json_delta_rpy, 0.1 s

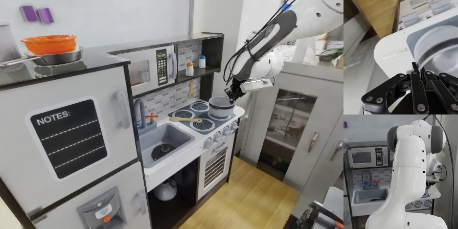R 644 -314 67, 30 -15 -94, 43 90 0, 6. Camera 238 455 458, 65 -58 -49, -68 -74 -3

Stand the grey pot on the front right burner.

{"arm": {"grip": 0.00}}
